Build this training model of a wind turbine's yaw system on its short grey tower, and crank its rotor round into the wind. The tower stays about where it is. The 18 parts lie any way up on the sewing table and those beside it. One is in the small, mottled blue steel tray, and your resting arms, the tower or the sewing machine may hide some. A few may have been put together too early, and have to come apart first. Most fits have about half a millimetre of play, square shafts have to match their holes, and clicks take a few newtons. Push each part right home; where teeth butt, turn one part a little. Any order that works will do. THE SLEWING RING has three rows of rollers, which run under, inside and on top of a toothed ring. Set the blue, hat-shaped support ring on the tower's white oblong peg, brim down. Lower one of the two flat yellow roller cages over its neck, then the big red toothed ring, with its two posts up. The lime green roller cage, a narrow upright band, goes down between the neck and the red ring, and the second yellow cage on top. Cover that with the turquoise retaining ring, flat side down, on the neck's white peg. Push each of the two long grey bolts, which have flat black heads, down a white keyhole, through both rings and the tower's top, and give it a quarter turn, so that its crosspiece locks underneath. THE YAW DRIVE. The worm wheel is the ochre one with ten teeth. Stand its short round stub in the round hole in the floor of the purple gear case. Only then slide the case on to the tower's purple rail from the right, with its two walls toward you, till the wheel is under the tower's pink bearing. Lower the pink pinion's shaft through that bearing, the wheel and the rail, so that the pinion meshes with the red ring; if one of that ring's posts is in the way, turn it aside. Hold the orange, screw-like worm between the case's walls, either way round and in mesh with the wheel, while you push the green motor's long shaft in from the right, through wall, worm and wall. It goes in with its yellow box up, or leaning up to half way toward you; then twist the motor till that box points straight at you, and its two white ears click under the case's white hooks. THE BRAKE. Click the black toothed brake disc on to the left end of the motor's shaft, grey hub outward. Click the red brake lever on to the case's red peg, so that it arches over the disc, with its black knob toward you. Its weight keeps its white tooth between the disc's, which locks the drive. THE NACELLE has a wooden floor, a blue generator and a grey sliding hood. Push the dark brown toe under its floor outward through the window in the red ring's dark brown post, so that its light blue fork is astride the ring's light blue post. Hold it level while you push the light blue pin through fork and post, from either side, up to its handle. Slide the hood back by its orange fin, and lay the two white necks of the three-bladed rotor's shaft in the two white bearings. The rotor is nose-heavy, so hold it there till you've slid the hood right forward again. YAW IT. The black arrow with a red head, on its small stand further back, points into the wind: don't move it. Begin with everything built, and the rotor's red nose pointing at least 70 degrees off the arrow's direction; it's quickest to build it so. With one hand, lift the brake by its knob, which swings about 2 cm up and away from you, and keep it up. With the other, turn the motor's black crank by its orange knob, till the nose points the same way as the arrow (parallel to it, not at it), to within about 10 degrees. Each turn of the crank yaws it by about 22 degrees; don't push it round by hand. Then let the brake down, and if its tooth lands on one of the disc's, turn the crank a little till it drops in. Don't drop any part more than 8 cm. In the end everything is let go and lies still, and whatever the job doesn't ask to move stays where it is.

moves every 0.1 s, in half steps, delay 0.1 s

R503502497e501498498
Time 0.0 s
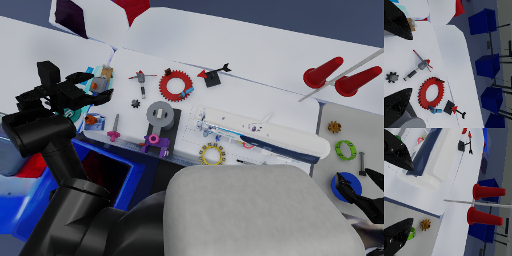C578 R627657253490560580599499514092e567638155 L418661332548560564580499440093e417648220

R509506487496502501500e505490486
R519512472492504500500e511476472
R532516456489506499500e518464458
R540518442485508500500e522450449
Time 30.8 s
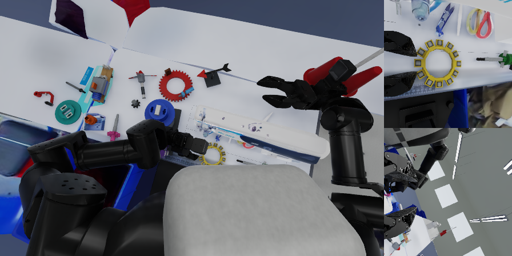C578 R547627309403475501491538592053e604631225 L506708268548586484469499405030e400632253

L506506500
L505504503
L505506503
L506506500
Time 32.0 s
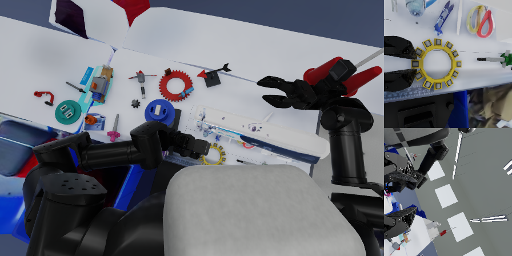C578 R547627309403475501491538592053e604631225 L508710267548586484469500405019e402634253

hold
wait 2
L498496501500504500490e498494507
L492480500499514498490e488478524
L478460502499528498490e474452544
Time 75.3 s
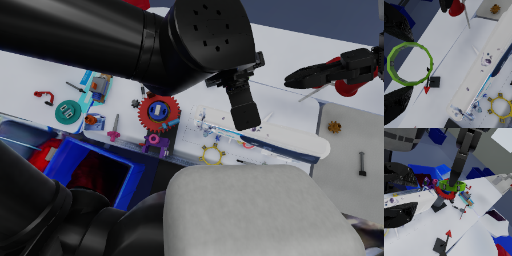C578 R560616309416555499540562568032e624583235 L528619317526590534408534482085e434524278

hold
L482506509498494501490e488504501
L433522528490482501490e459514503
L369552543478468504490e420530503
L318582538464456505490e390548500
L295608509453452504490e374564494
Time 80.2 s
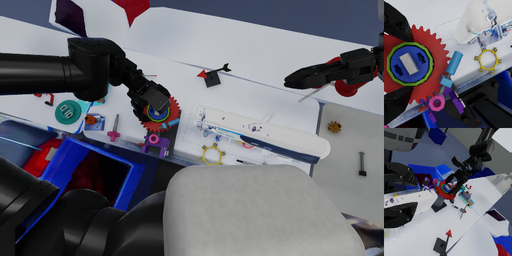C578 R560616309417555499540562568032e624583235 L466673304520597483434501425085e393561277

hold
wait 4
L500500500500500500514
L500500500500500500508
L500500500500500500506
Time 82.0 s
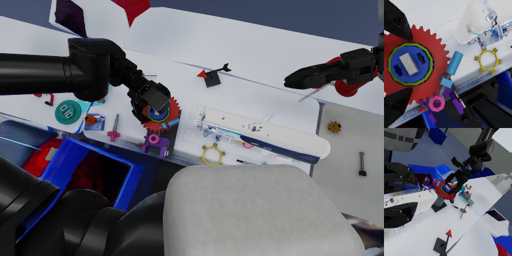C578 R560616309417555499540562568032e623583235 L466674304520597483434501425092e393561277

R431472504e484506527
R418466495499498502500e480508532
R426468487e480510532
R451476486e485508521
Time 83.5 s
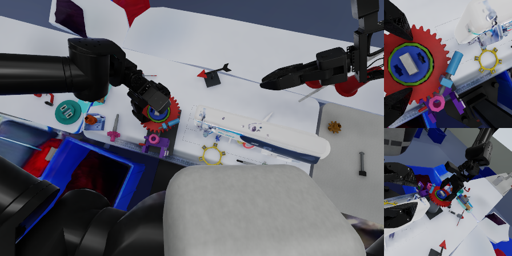C578 R542612306418557500542561568032e620586240 L466674304520597483434501425092e393561277

R492540477504502491500e509518481
R491544473506502490500e511518478
R488548470505502488500e512520474
R488550464505502488500e511520472
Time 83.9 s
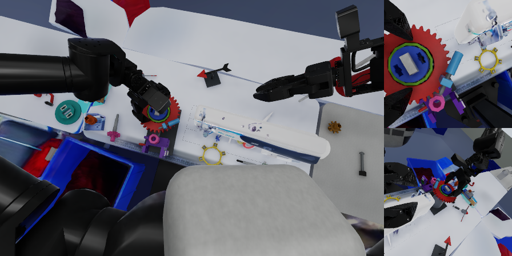C578 R540621302422562504547555569032e622590236 L466674304520597483434501425092e393561277

R488548462505502488500e511520470
R491548457505504486500e512520468
R491548451505504486500e512520466
R492548446504504484500e513518461
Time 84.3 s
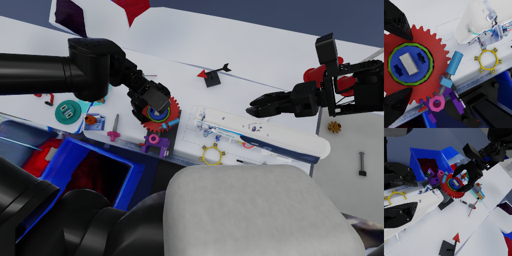C578 R538631294429569508554547570032e624594230 L466674304520597483434501425092e393561277

R493546442504504484500e511516462
R494542439504502484500e511514462
R498540436504502484500e511512462
R499536434504504482500e511510462
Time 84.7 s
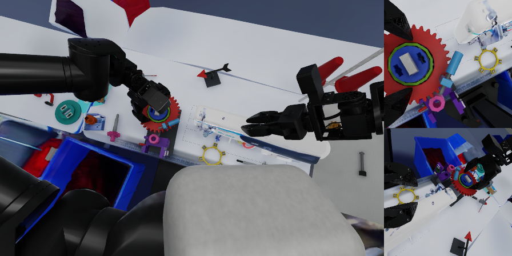C578 R537640283437577513561538570032e626597223 L466674304520597483434501425092e393561277

R502534431502504483500e509508463
R506530428500502484500e507506463
R508528430500502484500e507504465
R509524431500500484500e506502467
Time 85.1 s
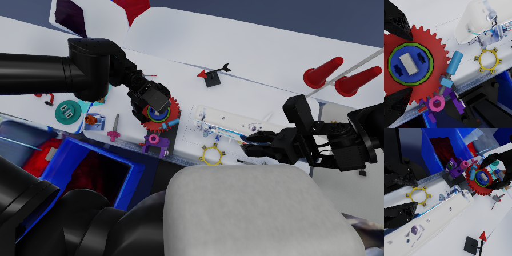C578 R538646270448584515567529568032e628598216 L466674304520597483434501425092e393561277

R511520433500500484500e506500469
R512516437500500485500e506500469
R513512439500500485500e505498472
R514510444500500485500e504498476
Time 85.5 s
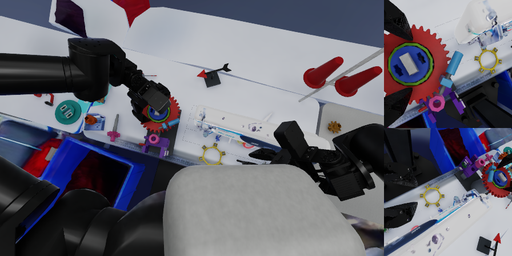C578 R541650257458589516570521568032e629598210 L466674304520597483434501425092e393561277

R514508451499498488500e503496481
R512506460499500490500e502496485
R510504468500500492500e503496487
R508502475498498494500e502498491
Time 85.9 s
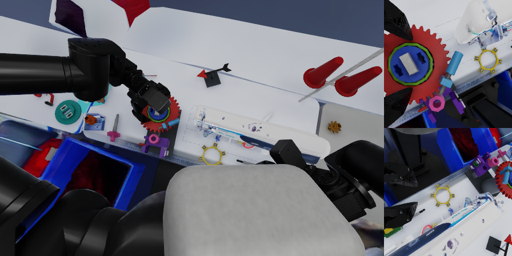C578 R543651248466593516572515568032e630598206 L466674304520597483434501425092e393561277

R505500486e501498496
R502500493e501498498
hold
hold
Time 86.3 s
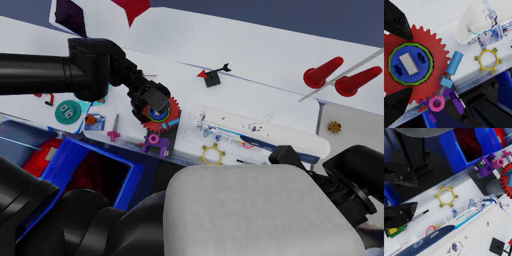C578 R544652246467593515571514569032e630598205 L466674304520597483434501425092e393561277

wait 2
R500504500e500500500
R499510504499502498500e500502500
R500520508499506498500e498506501
R500532515502508499500e498508499
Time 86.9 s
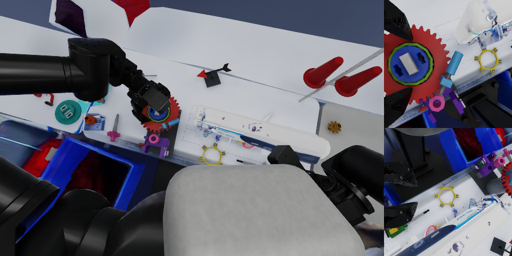C578 R544653246468594516572513568032e630598205 L466674304520597483434501425092e393561277

R496542516500508500500e497512497
R498548515499508498500e496512501
R496556516499508498500e496514501
R496562516501508498500e495516497
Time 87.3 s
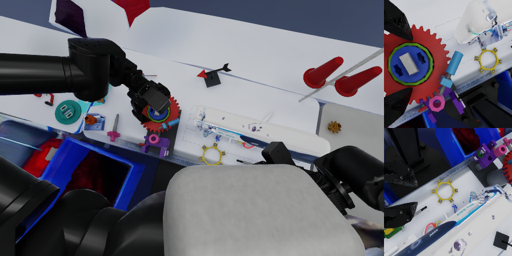C578 R544661250471594519576511564032e629600204 L466674304520597483434501425092e393561277

R495568514502508499500e495518495
R492570510502508499500e494520491
R494572508504506499500e494520493
R488570503504502501500e494520491
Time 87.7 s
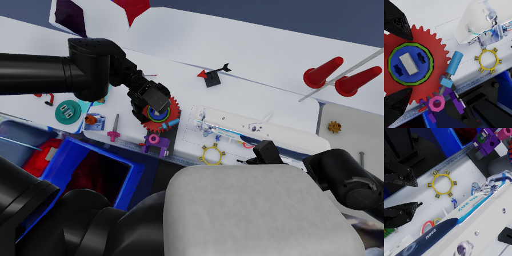C578 R543675255473593524580508560032e628603203 L466674304520597483434501425092e393561277

R489568499504502501500e494518491
R486566495506500500500e494520491
R483562490506496500500e492520492
R479558485506494500500e492518492
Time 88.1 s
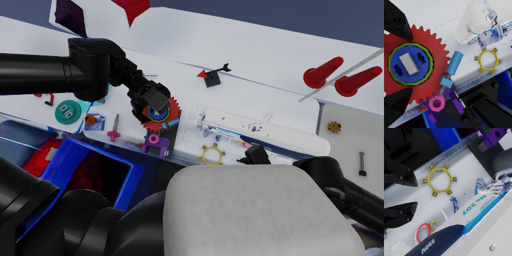C578 R541688256473591530580504560032e627606201 L466674304520597483434501425092e393561277

R479550485507494502500e494516491
R476544479505494503500e495514489
R478538479505492503500e495512489
R476532479505490505500e495510489
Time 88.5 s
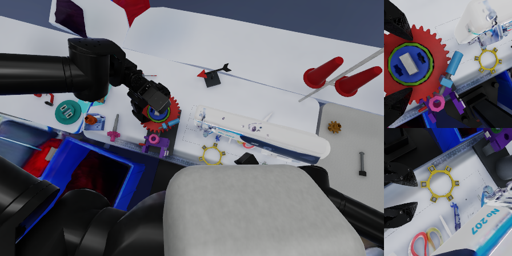C578 R537697254470589534577501563032e626609200 L466674304520597483434501425092e393561277

R480526480505492503500e495508491
R485520481504494501500e496508493
R486514485e497506495
R491510488501498502500e499504496
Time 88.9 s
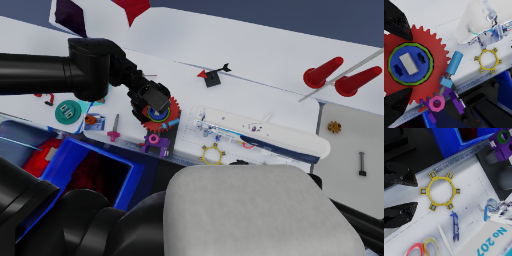C578 R533701251467587536574500567032e625611198 L466674304520597483434501425092e393561277

R497504497e499500498
R501504498
hold
hold
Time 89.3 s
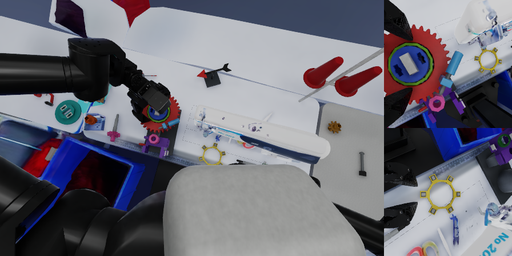C578 R532702250466587536573500568032e625612198 L466674304520597483434501425092e393561277

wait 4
R497508505500500500507
R494514508500500500507
R491516506500500500506
R493516504
R495514503
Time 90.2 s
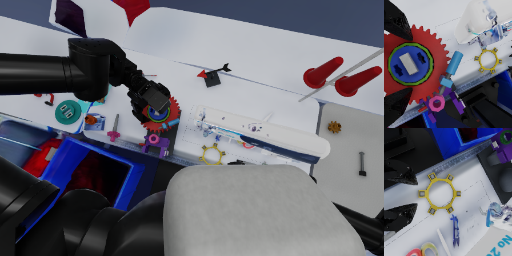C578 R531704251466587537574500568038e624614199 L466674304520597483434501425092e393561277

R495512505
R493510506
R495508503
R497508503
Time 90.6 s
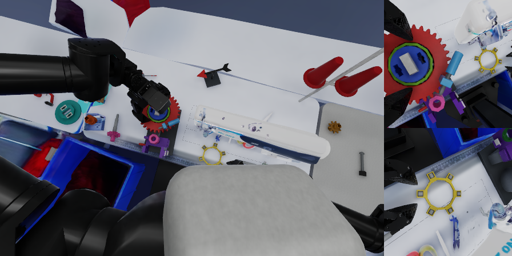C578 R531707252466587537574500568038e623616199 L466674304520597483434501425092e393561277

R497508503
R495508503
R494506502
R496506501
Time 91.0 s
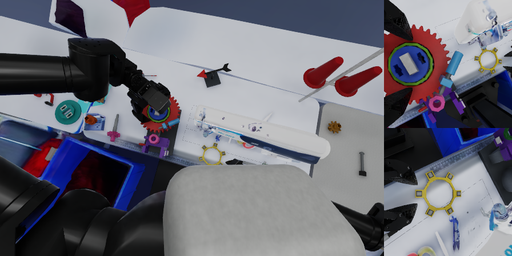C578 R530708253466587536574500568038e622617200 L466674304520597483434501425092e393561277

R497506503
R497508503
R497506503
R498504501
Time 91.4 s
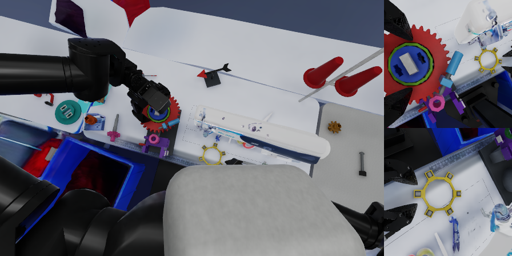C578 R529710254466587537574500568038e621618200 L466674304520597483434501425092e393561277

R496504501
R496506501
R497506503
R497506503
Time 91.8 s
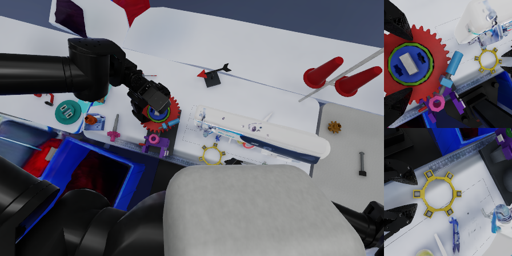C578 R529711254466587536574500568038e621619201 L466674304520597483434501425092e393561277

R497504503
R496502501500498500469
R498500501500498500469
R500500500500500500476
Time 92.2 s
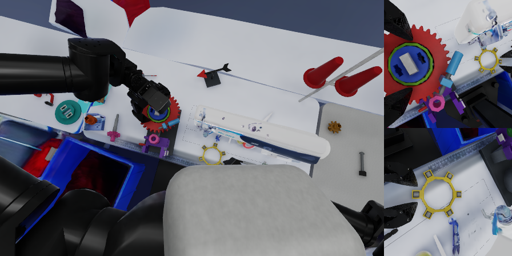C578 R528711254466587536573500568025e620619201 L466674304520597483434501425092e393561277

R501500502500500500490
R501500502500500500490
R501500502500500500490
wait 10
L497494505e495502495
L488478516502494499500e480508480
L478456533504490499500e463518462
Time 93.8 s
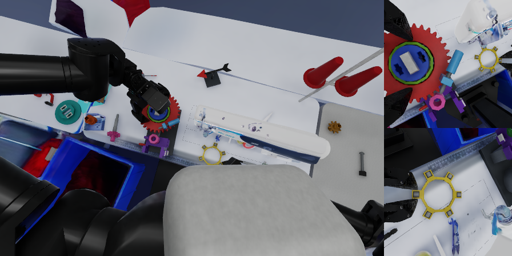C578 R529711254466587536573500568018e620619201 L465673304520597483434500424092e392562276

L468434542506486498500e451532447
L462418545505482497500e443546434
L459408542504480493500e446562428
L457406534503478489500e451576426
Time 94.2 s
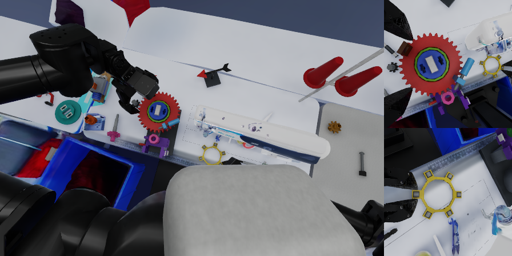C578 R529711254466587536573500568018e620619201 L457660310520597486442501418092e383569266

L459408523503478487500e463586429
L462414512500478485500e475590438
L468426502500480484500e489592449
L481442497497486482500e498584463
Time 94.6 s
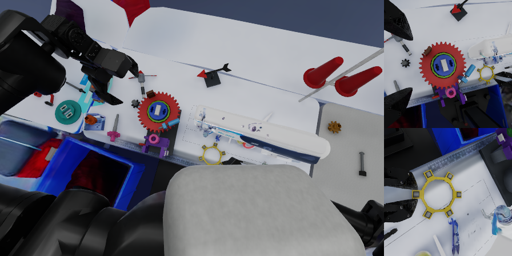C578 R529711254466587536573500568018e620619201 L447643313529595489455503411092e376584254

L486458493498490486500e504564476
L491472498500492492500e505538486
L498488499e502516493
L501494502
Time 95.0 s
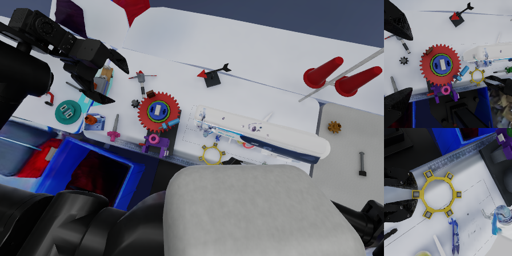C578 R529711254466587536573500568018e620619201 L445636312537592489461504408092e376596249

hold
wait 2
R500488500
R500476500
R501466502
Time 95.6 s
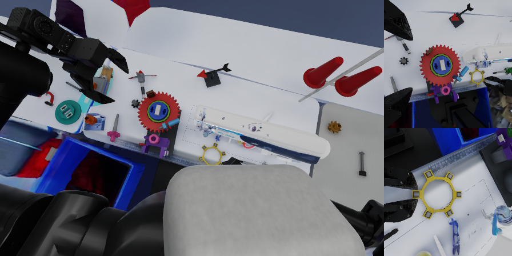C578 R528710254466587535573501568018e620619201 L445636312537592489462505408092e376596249

R501466504
R501468504
R490472501501494504490
R481476497500486508490
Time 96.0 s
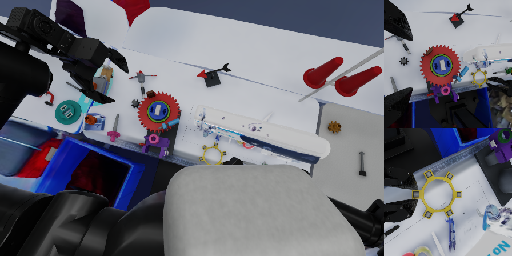C578 R528704254465587535573501569018e622617202 L445636312537592490462505408092e376596249

R478478495501482510490
R484484496500486508490
R482482496500486508490
R479480497501482510490
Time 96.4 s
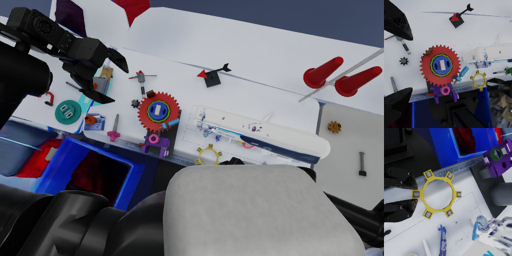C578 R524701252456585530564507576018e623615203 L445636312537592490462505408092e376596249

R477476498501480510490
R484482500500486508490
R492490502501494504490
hold
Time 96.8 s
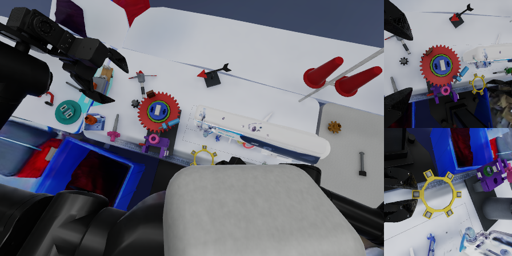C578 R520697252447582524555511583018e624613204 L445636312537592490462505408092e376596249

hold
hold
R497496503500498500490e499500504
R483484513499492504490e496502518
R461468523499482511490e492506533
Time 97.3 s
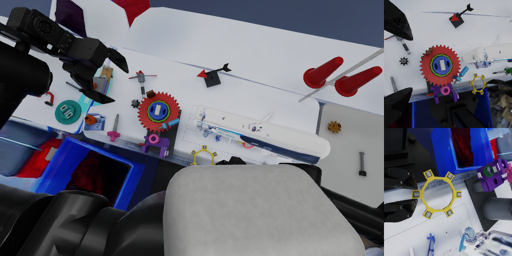C578 R519697252447582523553511584018e624613205 L445636312537592490462505408092e376596249

R450454538500476515490e489508551
R445440542500470516490e485504562
R444426540500466515490e482500573
R445416533500462515490e478494580
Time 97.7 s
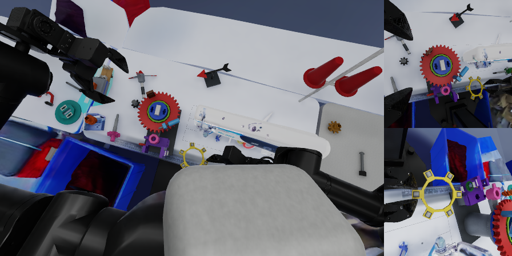C578 R509687256435576509534519592018e621614215 L445636312537592490462505408092e376596249

R449408526497460513490e476486583
R461410519496462509490e476480581
R468412513498464507490e476476573
R479424506497470505490e479474560
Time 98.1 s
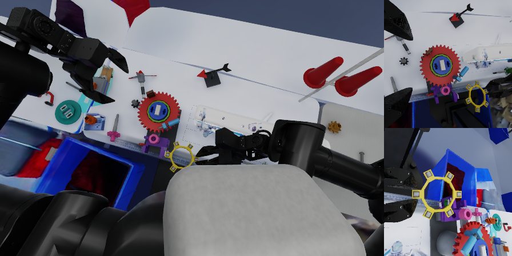C578 R500670259430570486506524597018e617612230 L445636312537592490462505408092e376596249

R486440502499478504490e485478543
R492464502501486502490e491486527
R496486501e495494514
R499496502
